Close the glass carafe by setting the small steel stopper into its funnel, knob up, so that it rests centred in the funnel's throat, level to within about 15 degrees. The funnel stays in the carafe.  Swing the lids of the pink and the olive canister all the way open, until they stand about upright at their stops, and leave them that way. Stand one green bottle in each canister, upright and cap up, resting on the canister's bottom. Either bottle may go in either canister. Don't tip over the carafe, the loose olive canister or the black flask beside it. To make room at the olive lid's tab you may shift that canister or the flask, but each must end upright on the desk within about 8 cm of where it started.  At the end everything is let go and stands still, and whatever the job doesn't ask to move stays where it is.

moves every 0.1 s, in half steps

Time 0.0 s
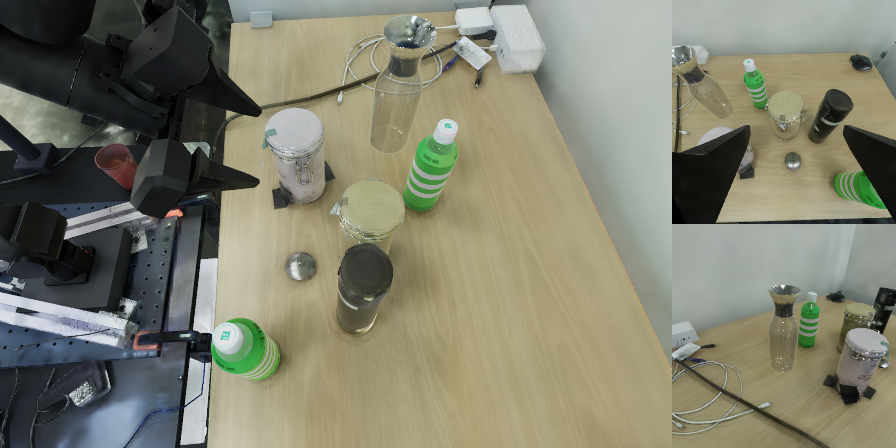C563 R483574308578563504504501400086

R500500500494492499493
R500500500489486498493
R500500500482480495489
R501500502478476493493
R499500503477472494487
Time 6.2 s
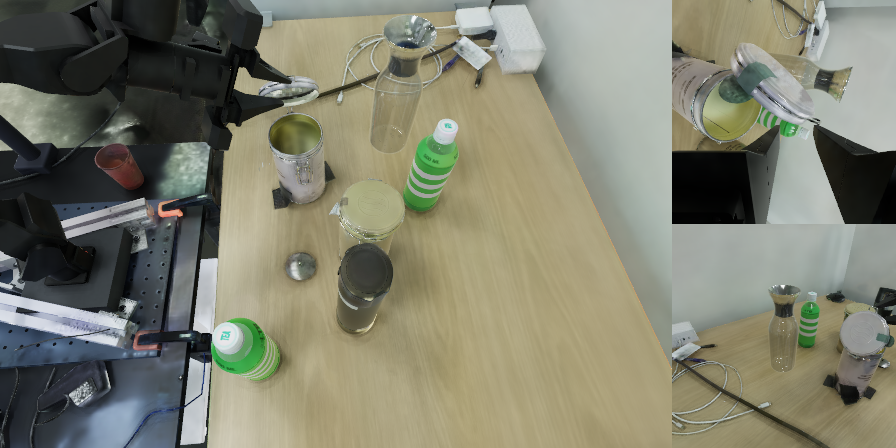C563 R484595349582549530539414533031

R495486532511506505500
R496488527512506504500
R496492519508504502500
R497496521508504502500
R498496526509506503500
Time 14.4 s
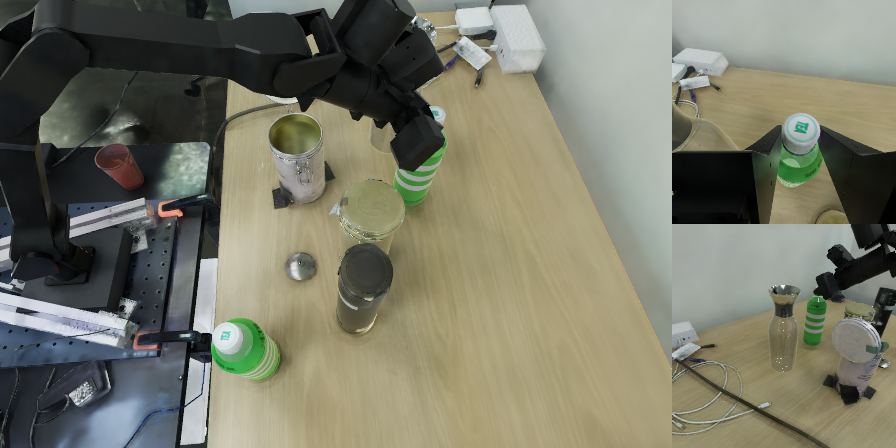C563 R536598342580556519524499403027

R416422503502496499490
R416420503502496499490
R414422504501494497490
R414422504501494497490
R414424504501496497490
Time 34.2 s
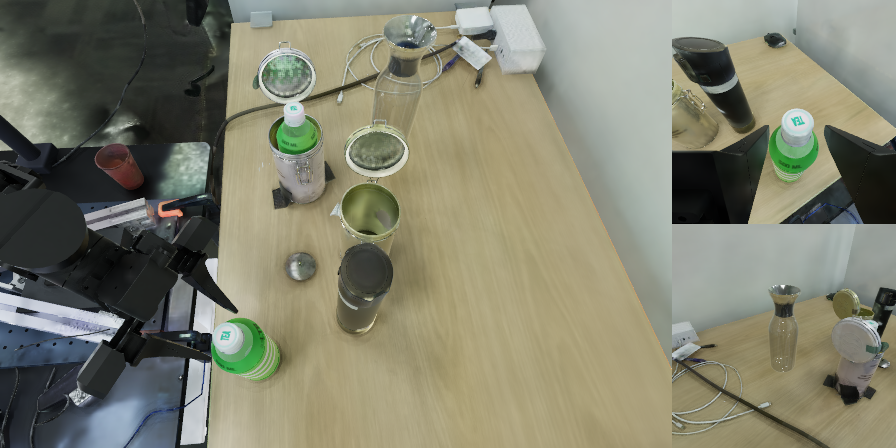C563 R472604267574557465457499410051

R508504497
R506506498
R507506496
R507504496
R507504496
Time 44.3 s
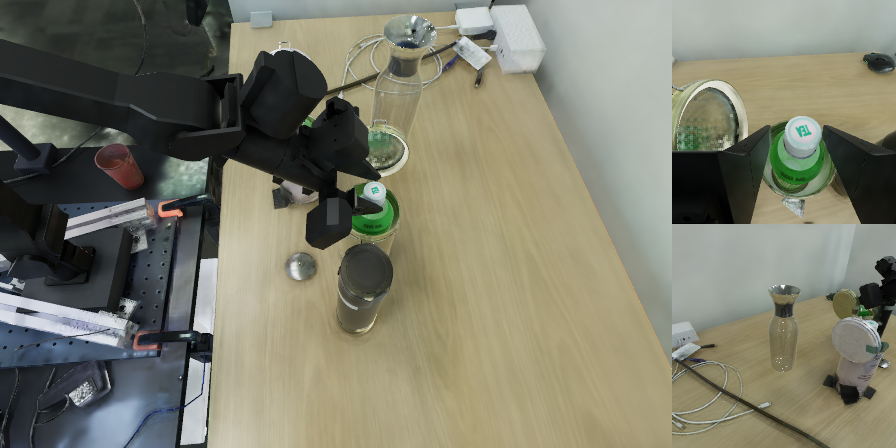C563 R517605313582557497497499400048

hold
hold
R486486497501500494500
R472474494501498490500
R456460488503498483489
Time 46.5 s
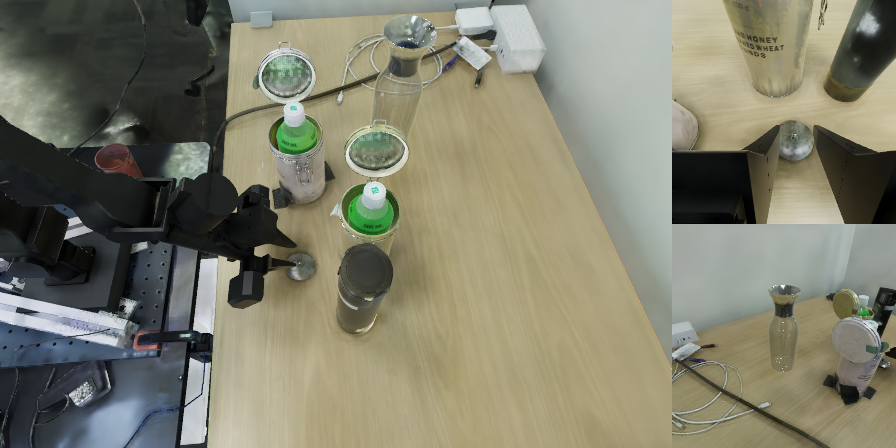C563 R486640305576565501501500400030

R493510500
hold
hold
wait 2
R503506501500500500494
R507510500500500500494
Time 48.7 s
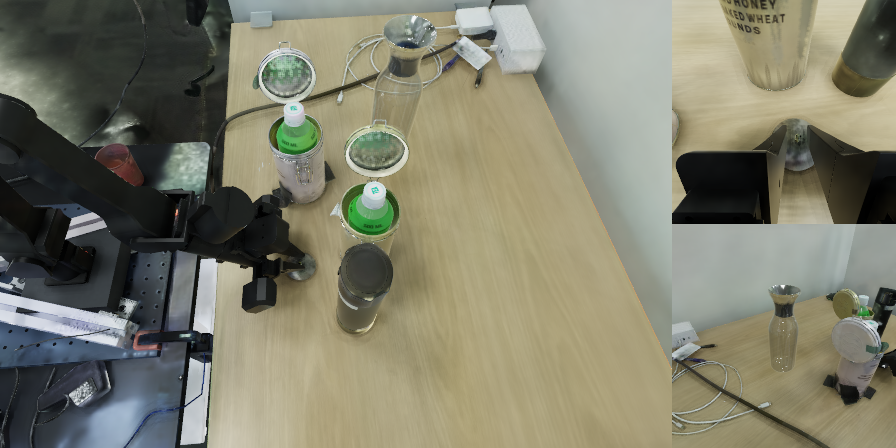C563 R489648305576565501502500400019

hold
R500500500498500501481
R500500500500500500481
R500500500500500500494
hold
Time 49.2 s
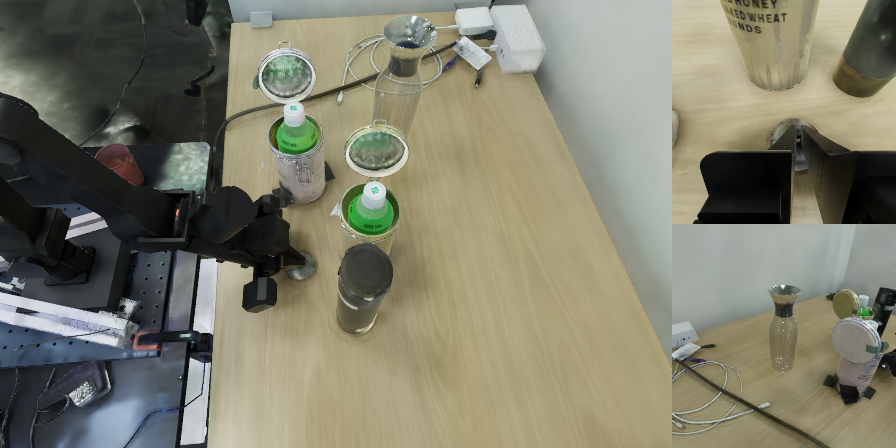C563 R489648305576565501502499400003

hold
hold
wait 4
R504472507500496500497
R509446513500494500497
R517414522500488500497
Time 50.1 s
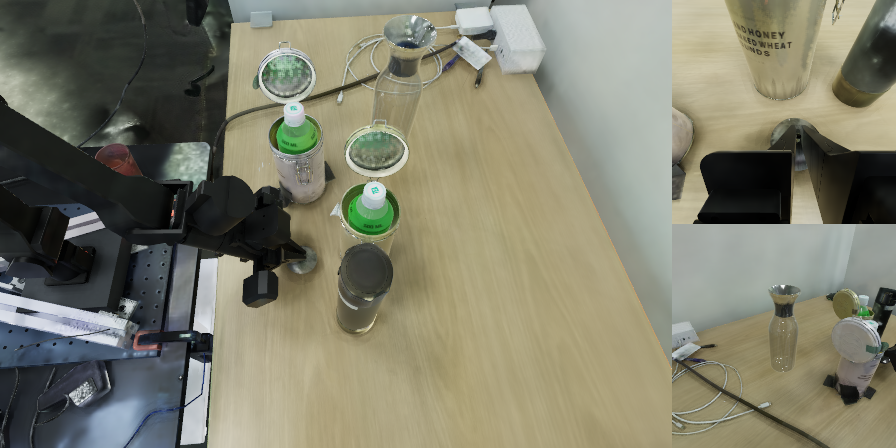C563 R490641307575566503505499400003

R521398532500482500497
R523388535499478498497
R522388536499476498497
R522388536500474500497
R523386538500472500497
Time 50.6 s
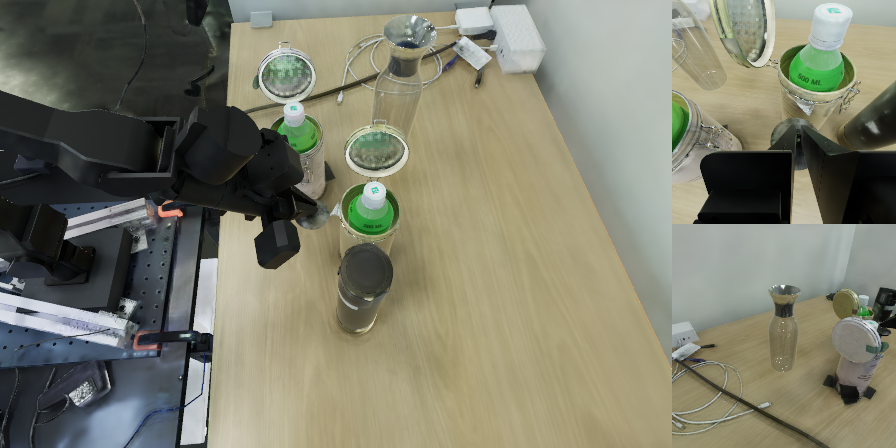C563 R495614315573566518524500403003

R522388536500470500497
R522388536499470498497
R523388538499468498497
R523390538500468500497
R523390538500468500497
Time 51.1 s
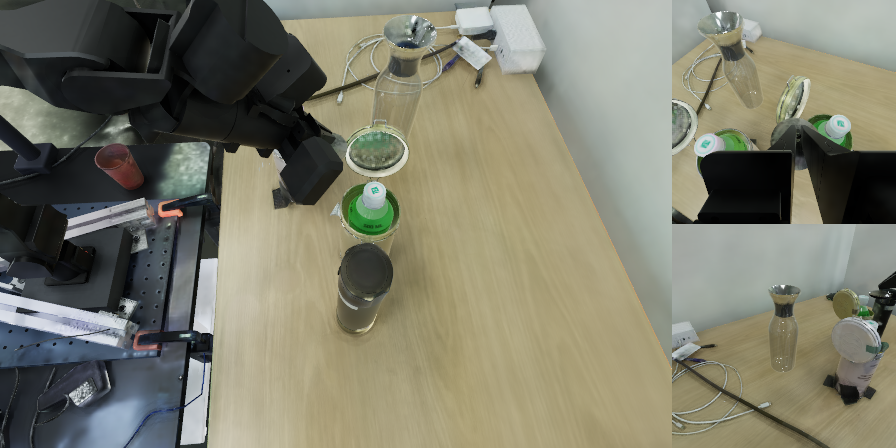C563 R501586324566565537549499413003

R520390537498466501497
R513434523498480501497
R503478508500492500497
hold
hold
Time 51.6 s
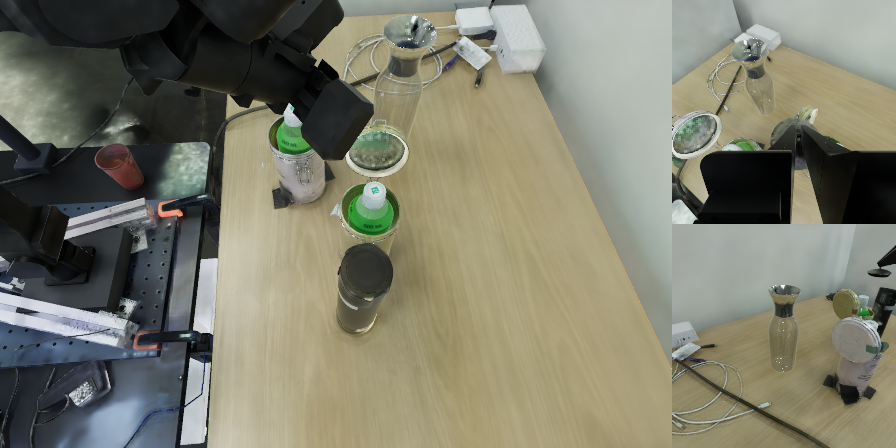C563 R503575328561566544559500420003

hold
hold
R512500511499502498497
R543500536501506497497
R579498572501508494497
R601502613502512492497
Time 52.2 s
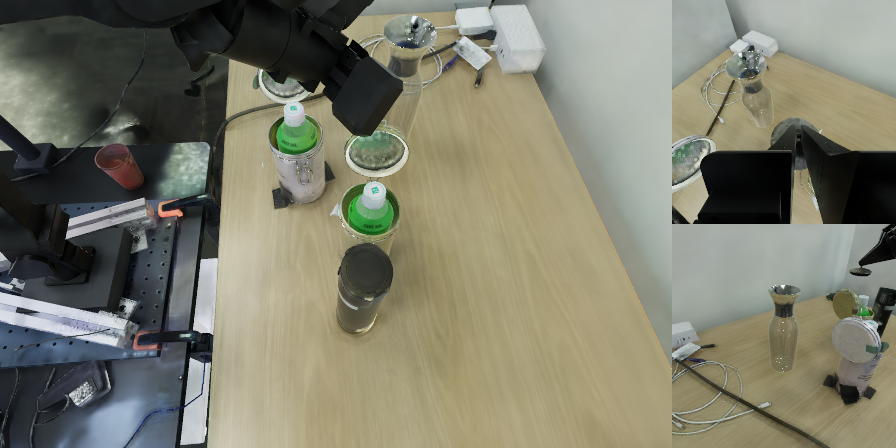C563 R514576338564564542557498418003

R606510645505514489497
R594514663508514487497
R570520660511514488497
R545518636511512491497
R523512588508506494497
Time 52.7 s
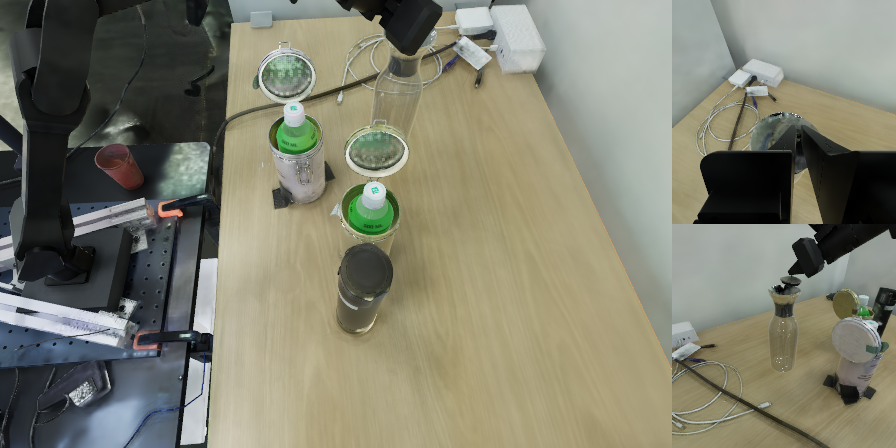C563 R531581376573556539547499412003

R510504534
R504500502
hold
hold
hold
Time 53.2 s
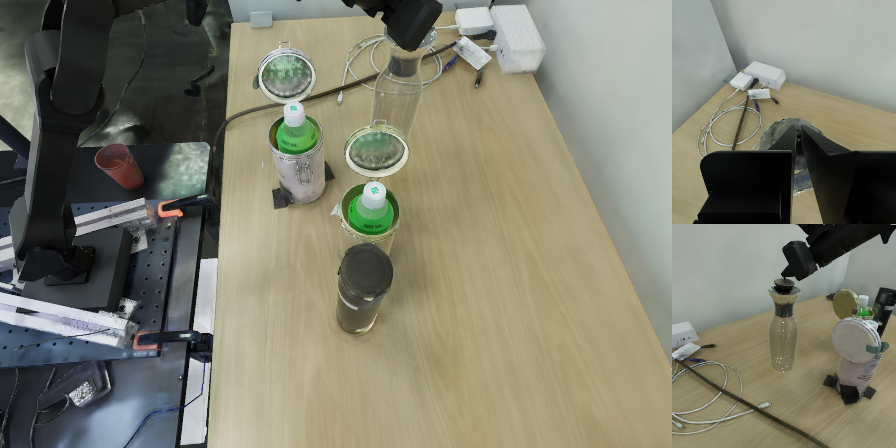C563 R532582378574555539547500412003

hold
R498506501498500501497
R500516500498500504497
R499520503497500507497
R499516503497500507497
R500514500
R500514500497500502497
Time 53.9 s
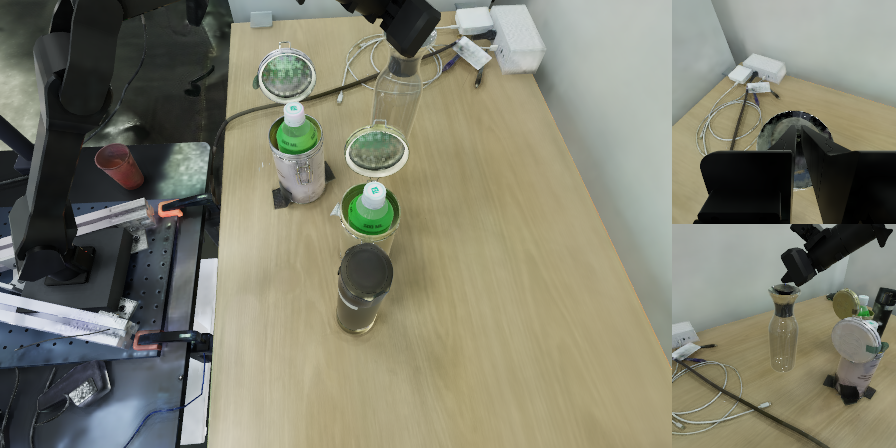C563 R532586378572559538547500412003

R500516500
R500512500498500504497
R500514500
R500504500
R500510500
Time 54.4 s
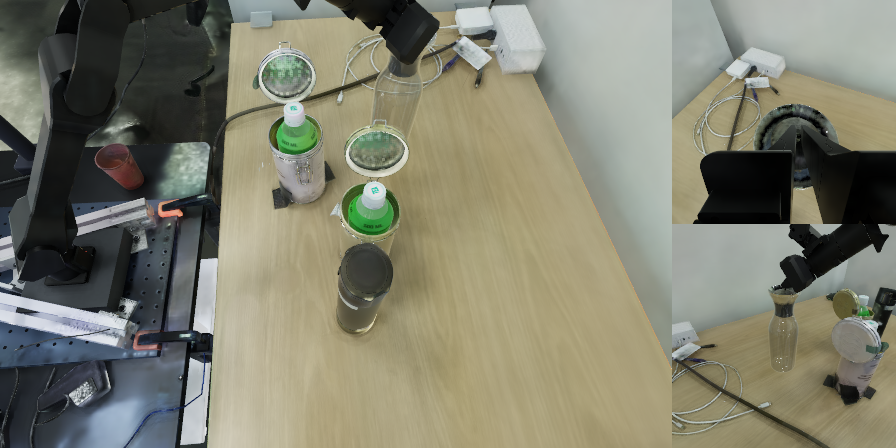C563 R532589378570561537547499412003

R501510502499500503497
R500510500
R500508500498500504497
R500510500
R500508500
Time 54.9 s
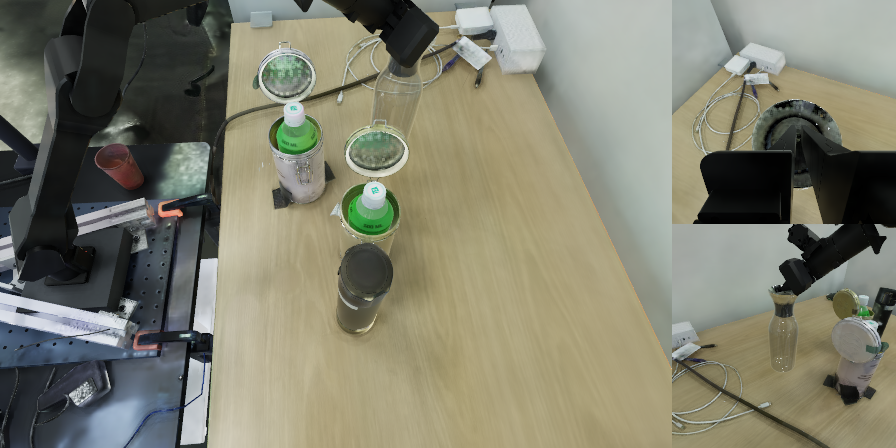C563 R532590378569563536547499412003

R500512500
R501510502499500503497
R498504501
R500502500
R500510500497500502497
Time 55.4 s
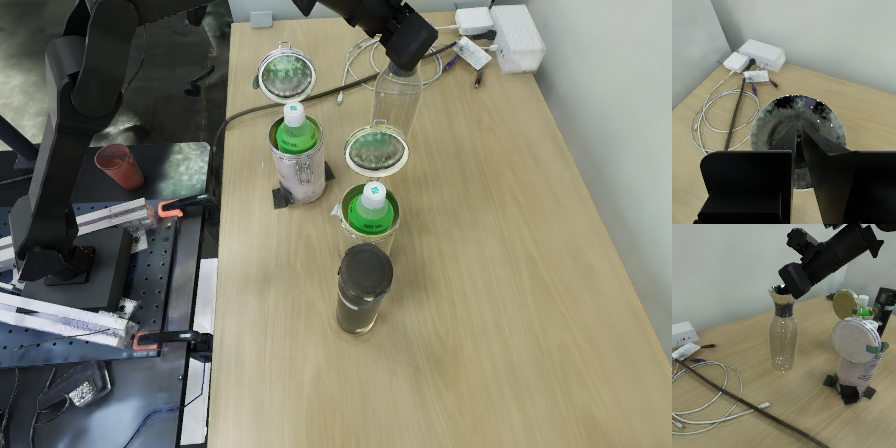C563 R532592378568564536547499412003

R500506500
R500504500
hold
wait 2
R500500500500500500514
R500502500501500502514
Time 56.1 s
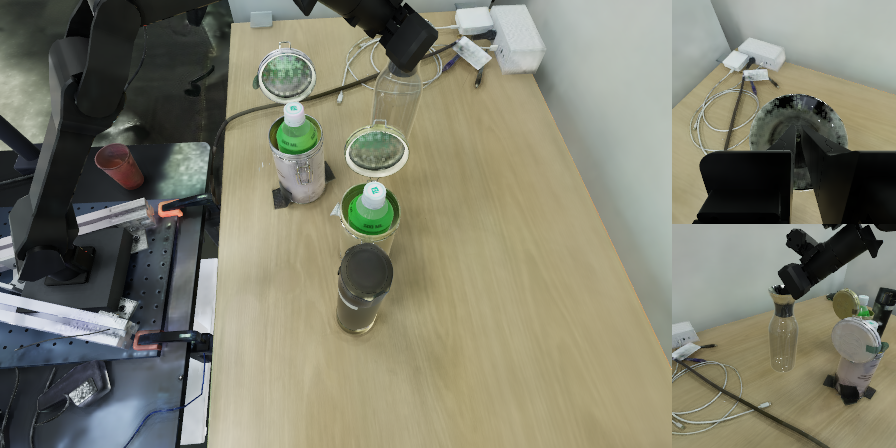C563 R532593378568564535546499411011

R500502500501500502513
hold
hold
hold
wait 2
R491482494500500500508
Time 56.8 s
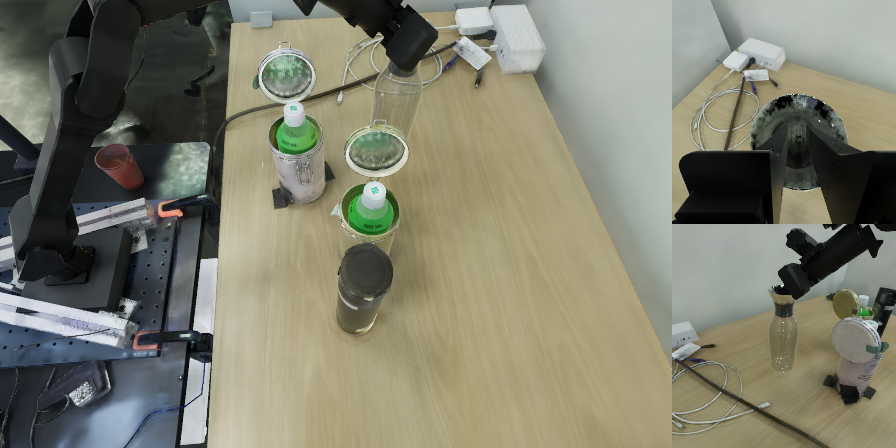C563 R532593378568564535547499412017

R483464489500500500508
R476438485503500493532
R471418486505500489526
R473406484507500486540
R474402486511500483532
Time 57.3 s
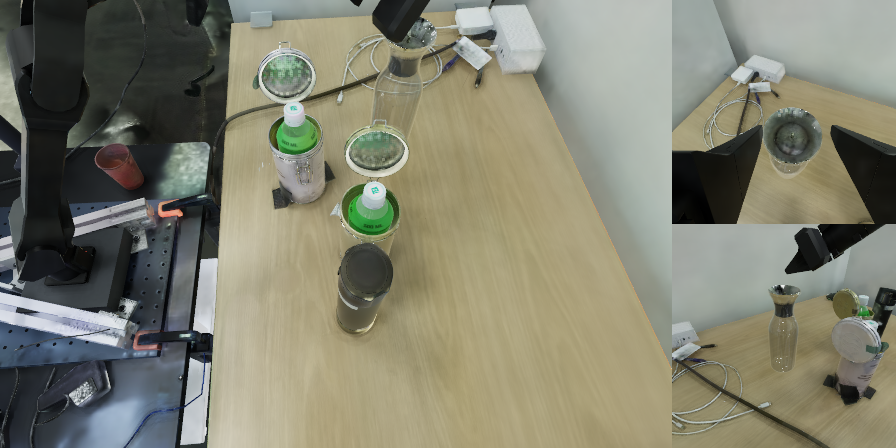C563 R527578375571560537546499411063

R483442492507500488523
R493478497
hold
hold
hold
